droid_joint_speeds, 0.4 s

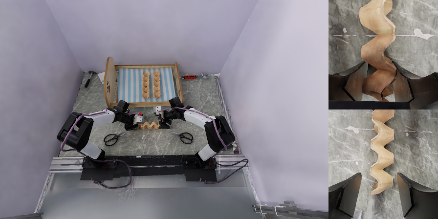R joints 31 90 50 -19 -44 -51, 237 -45 75, -4 79 -62, 100 8 3, 62. L joints -25 89 40 -19 35 58, 234 113 20, 4 -66 -75, -100 -1 -4, 43. Camera -193 -20 974, 51 -5 -86, 0 -100 6

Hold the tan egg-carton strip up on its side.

[0.02, 0.18, -0.09, 0.28, 0.01, 0.01, 0.28, 0.00, 0.00, 0.00, 0.00, 0.00, 0.00, 0.54]
